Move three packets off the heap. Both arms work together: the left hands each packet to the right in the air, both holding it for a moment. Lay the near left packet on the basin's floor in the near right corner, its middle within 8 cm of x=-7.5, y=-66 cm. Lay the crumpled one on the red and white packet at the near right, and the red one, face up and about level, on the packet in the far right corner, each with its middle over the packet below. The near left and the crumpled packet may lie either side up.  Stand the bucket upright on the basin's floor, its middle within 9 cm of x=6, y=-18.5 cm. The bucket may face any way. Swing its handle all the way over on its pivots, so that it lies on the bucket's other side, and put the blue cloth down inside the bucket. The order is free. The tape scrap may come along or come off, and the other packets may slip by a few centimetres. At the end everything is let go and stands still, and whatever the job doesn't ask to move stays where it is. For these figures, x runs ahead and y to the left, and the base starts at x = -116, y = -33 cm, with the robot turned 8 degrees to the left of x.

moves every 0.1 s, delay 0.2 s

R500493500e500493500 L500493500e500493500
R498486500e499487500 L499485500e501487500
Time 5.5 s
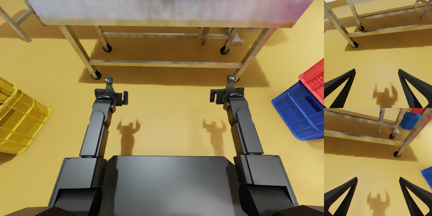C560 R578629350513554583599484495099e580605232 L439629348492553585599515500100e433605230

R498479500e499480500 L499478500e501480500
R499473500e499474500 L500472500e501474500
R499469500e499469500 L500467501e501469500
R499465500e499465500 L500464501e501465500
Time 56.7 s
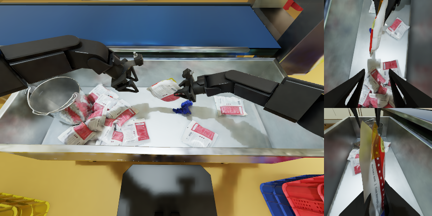C561 R517616337413547514515498599016e612562287 L478602333548587510515504401055e396535286

R527496496502511489490e522498479 L487514490500487509500
R527495497502511488490e519498480 L486513491500487509500
R526495498502511489490 L488513492500487508500
R526495498503511488490 L488513493500487508500
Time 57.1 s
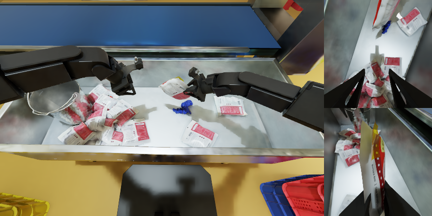C561 R529616338428562530532491594016e621559280 L472606333533592521535509407055e394537284

R528495500503511488490 L487514492500487509500
R527495499502511488490 L488514492500487509500e502516497
R527497500502511487490 L491514492500487509500e504517498
R527497500503511487490 L494513493500487507500
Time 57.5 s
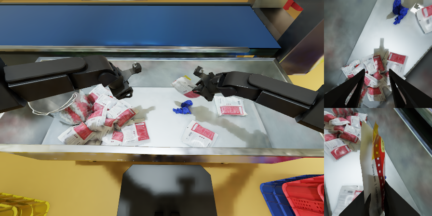C561 R542616340451574545548480585016e626558275 L464612333510595528554518418055e394541283

R528497500503512487490 L496510496501488507500
R528499499502512488490 L492511496500487508500
R527500499502511487490 L492515493499487508500
R528500499502511486490 L492515495500487509500
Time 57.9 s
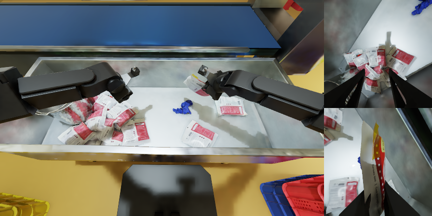C561 R552615342473579554557468576016e628557274 L460616333495595531566526430055e396546284

R528502498501511487490e501504495 L491516495500487509500
R529503498501511487490e500505495 L489516496500486509500
R529505499501513487490 L486517497500486510500e517501515
R528503502502513487490 L486517498500486510500e520498518
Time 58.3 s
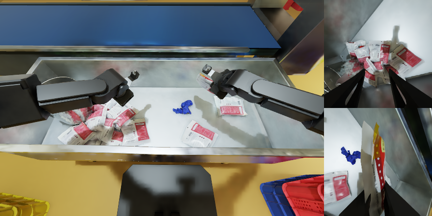C561 R565615344499581559562454564016e628558273 L456620331477593530575536445055e401550287

R529506504502512487490 L486513500500486511500
R529509503501512486490 L487508505502485510500
R529513503501512486490 L486511503502486510500
R527514504501512486490 L485513502501486511500e525496519
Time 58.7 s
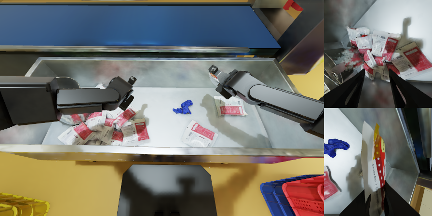C561 R579615345526576560563440549016e628559272 L451627329459588523580547461055e408552292

R529516503500513486490 L484513501501485511500e530490524
R530518503500513486490 L485508506502487512500
R532518503501513486490 L486507508503486511500
R533520502501513485490 L483511504502486511500
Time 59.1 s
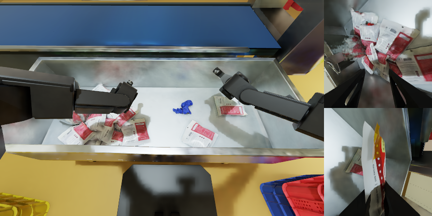C561 R593619347553565554557425534015e624562275 L445632328442580513578559481055e419553299

R532521501500512485490 L482513505502489510500
R530523500499512486490 L482513506502490508500
R518516499499507491490 L486509503501493504500e513500505
R511519499499504494490 L487515498500496503500e509503502
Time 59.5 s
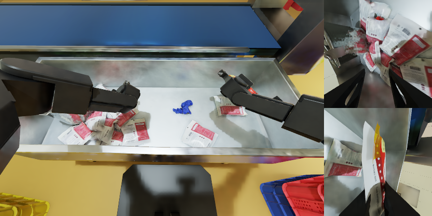C561 R604623349571554546549416524015e620564277 L440636330432573506573568493055e427553303

R508521498500503496490 L487513503501500504500
R505523498499503496490 L488513503501497502500
R503521496498502497490 L489514498
R501517498 L491512497
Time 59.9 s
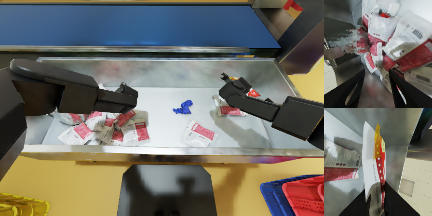C561 R610630349578549540544413520015e616568279 L435642330429570503570571498055e430556303

R498514498 L492509499e502502499
R498513497 L493507499e502500500
R498512497 L494504503
R498513496 L496504503
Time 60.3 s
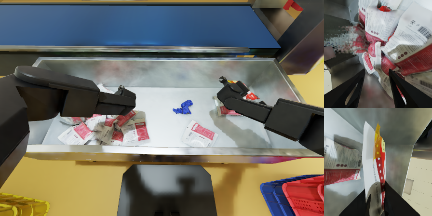C561 R611634349579548539543412519015e613571279 L432646329430571500571570498055e430558302

R497512497 L495506500
R497512497 L495507498
R498509497 L496505498
R498506497 L498502499
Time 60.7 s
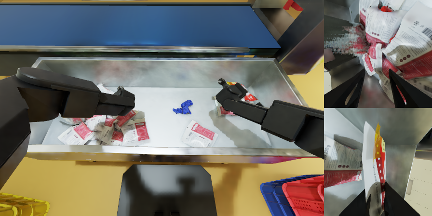C561 R611637349579547540543412519015e611572279 L431648330429570502570571498055e430559301

R498504497
R497504497
R497504497
R497504497
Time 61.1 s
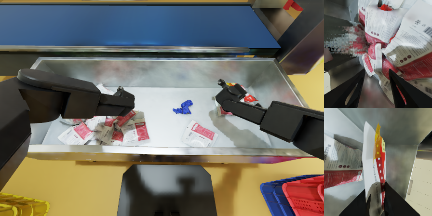C561 R611638349579547539543412520015e611573279 L430648330429570501570571498055e430560301

R497503498
R498501499
hold
hold
hold
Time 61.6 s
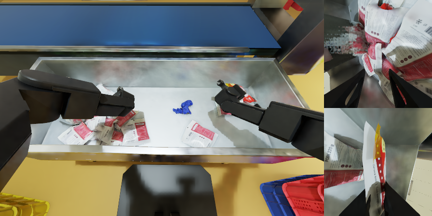C561 R610639349579547539543412520015e610574279 L430649329429570501570571499055e430560301

R501509499 L494506500
R502518498500500499490 L488513499500498500500
R503524494 L483516496500497500500
R503524494498501498490 L482515497500497500500
R505518497 L483511498
R504514499 L483509499
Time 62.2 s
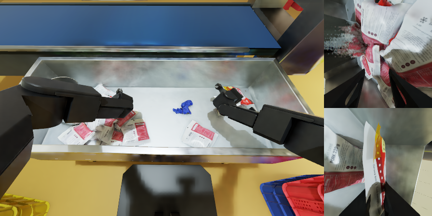C561 R610646348579547540542412521015e606577279 L427654330430571502571570499055e430564298

R503511500 L483507499
R502511499 L482506498
R502506499 L481503498
R502502499 L480501497
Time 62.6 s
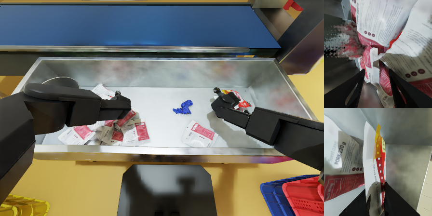C561 R610652348580546540540411522015e602580280 L424659330430571502571570499055e429567296

R502499499 L484499498
R502499499500500501540 L483499498500498502500
R501499500500500501540 L482500498
R502499499500501501540 L481499497
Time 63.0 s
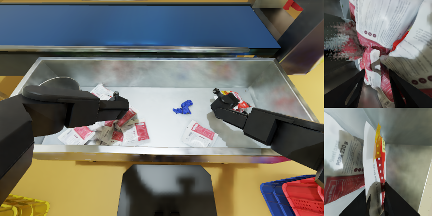C561 R611653348580545540540411522018e600581280 L421660330430572501572570499055e428567296

R503499499500501500526 L479499497500498502500
R502499499500500500513 L477499497500498502500
R501499499500500500505 L476499496500497502500
L476498496500497503500
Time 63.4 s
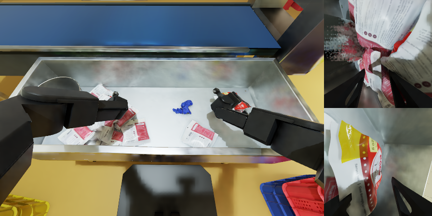C561 R611653348580546539540411521064e600581280 L420661330431572502572569498055e427568295

L478498496500497503500
L480498496500498503460
L482497496500498503460
L484496497500498503460
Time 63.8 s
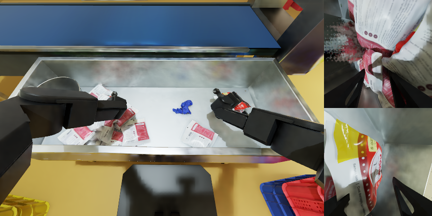C561 R611654347580546539540411521067e600581280 L418661330431572501572569499041e427568295

L487497498500499502477
L488497499500499502488
L490497498500499502489
L491497499500499501490
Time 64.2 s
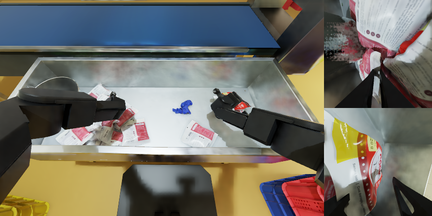C561 R611654347580546539540411521067e600581280 L417661330430572501572570500012e426568294

L492497498499499501491
L492497498
L492497499
L492497500
L492497500
L492497499
L493497499
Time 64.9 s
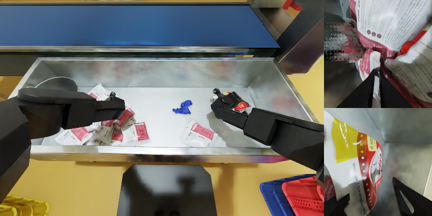C561 R611654347580546539540411521067e600581280 L416661330430571501571570500010e426568294

L493497499
L494497499
R490496495 L498489500
R480493490 L504482500
R473490491500495503500 L509476500500502498492
R476486492500493505500 L515472502500505496493
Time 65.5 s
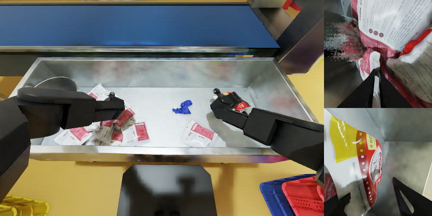C561 R609653346581546537541411520067e601581279 L415660329429571499571571500009e425567295

R487477493499491507500 L521466505500508494493
R492472496498488510500 L526462506500511493494
R492468497499486513500 L528458505500513491494
R491465499500485514500 L530456504500514490494
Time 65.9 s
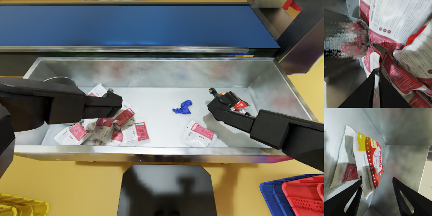C561 R601648343573553543547415525067e608578277 L417650328431573501573569496008e419558296

R485466501500486515523 L532458505500516489494
R482467502500486514523 L534461505499517488494
R478472501500486514514 L533466503499517488494
R477476499499487514500 L532468504501517489494
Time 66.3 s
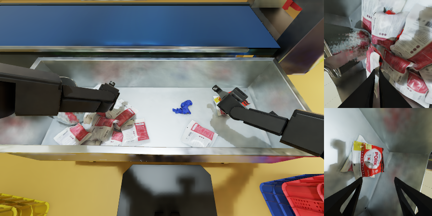C561 R597639341552567553556426538081e622569271 L424636329441580510578560483008e411546296

R477478499499487513500 L533472504501517489494
R477477500500487513500 L534473505500517488494
R477478499500487513500e514488490 L535474506501517487494
R478478499500487513500e512488490 L533473507501516487494
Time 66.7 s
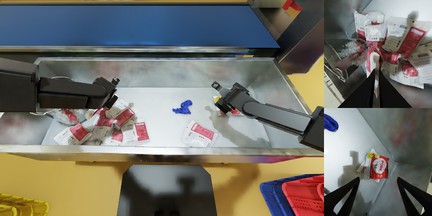C561 R585632340523578558562442553089e629563267 L434627329457588520579548461008e404537293

R478480498499488514500 L532474505500516488494
R480484494498487513500 L533473506501516488494
R480482497499488512500 L533473507502516488494
R481479500499488512500 L533473506502516488494
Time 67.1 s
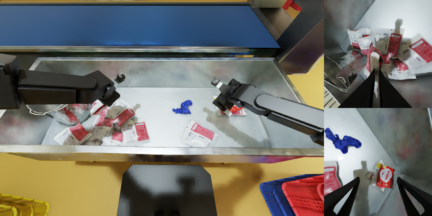C561 R575626339498581559561454564089e632559265 L442622329473593524576536446008e399532291

R478479500499487513500 L532474505501516488494e492491493
R481481500500488512500 L533474506502517488494e493492494
R481483499499489512500 L532477506502516488494
R480485500499489512500 L532479503500516489494
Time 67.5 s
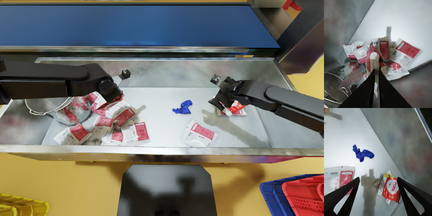C561 R564621337471580553555468577089e634556265 L451615330493596526567524430007e396529288

R480485501499489512500 L531477508501515489494
R480488502498489512500 L531477510503515489494
R478489503499489512500 L529480511503515490494
R474489503499489513500e490507510 L531482509501516490494
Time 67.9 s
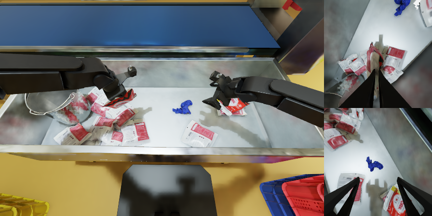C561 R554615334447573543545480587089e634554266 L462611329513597522552512415007e395526287

R469489501498488514500e487509512 L532482510501515489494
R470489501498488514500 L535482512502515489494e510501510
R473493500498488512500 L535483510502515489494e511502511
R472490503498489513500 L535485509502515488495
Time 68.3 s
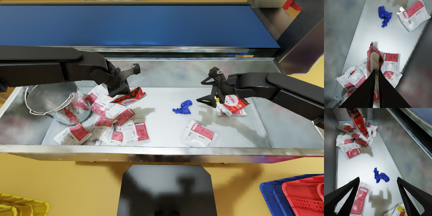C561 R543611333427561530531490595089e631556269 L470608330530594516535505406007e396525289

R472492502497489512500 L532489505501515490495
R475495502498490510500 L529489506501513492494
R481498502499493507500 L525489506501510494494
R485504502499495504500 L522490505502508494494
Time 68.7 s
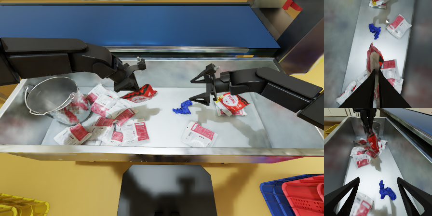C561 R532606332412546515516497599089e626559275 L480605331546588507516500401007e400526292

R487506501498495503500 L520490504502507495494
R487506501499496503500 L518491503501506496494
R489505502500497502500 L518491503501506496494
R491504500499497502500 L518491502502506496494
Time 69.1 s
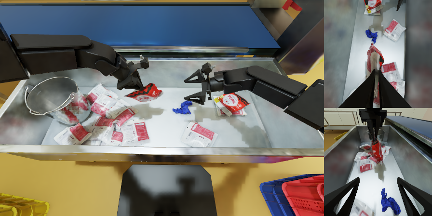C561 R527606332408538508509499600089e621561279 L484604332552586502507498400007e402527294

R491505500499497502500 L517491502502505496494
R490504501499496501500 L517491501501505496494
R490504500499496501500 L517491502501506497494
R493502502 L515491502502504498494
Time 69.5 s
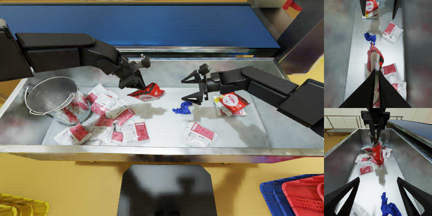C561 R524607332406534505505500600089e618562281 L486604332555584500503498400007e404527296

R497503501 L514492502502502498494e504502503
R498502500 L512491500502503498494
R497501499 L512491500502503498494
R497501499 L511494498501502498494
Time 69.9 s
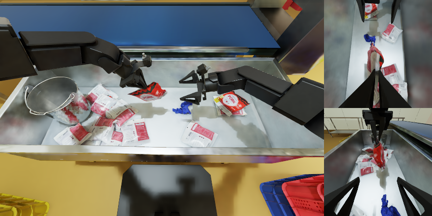C561 R523608332406533503503500600089e616563282 L487603333555583499500498400007e405527297

R497501499 L511494499
R497500500 L510494498
L507496499
L503497499
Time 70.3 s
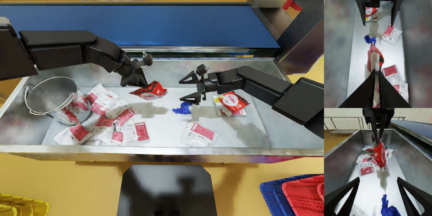C561 R522608332406533502503500600089e616563283 L488602333556583499499499400007e405527297

L502498499
L501498499
L501498499
L501498499
L501498499
L501498499
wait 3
R491503501
R481506502
R474509501
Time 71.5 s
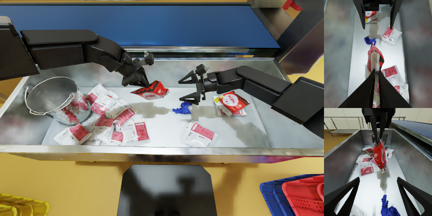C561 R521608332406534502502500600089e614563284 L490602333557582499499499400008e406527297

R474509500
R477511501
R478511501
R479511500
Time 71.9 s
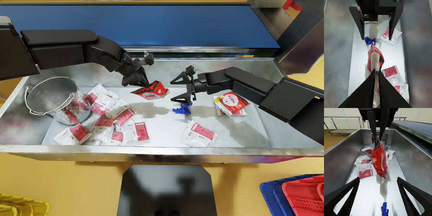C561 R512611333406533502502500600089e609566287 L490602333557582499499500400008e406527297

R482510500
R486509499
R493507499
R495506498
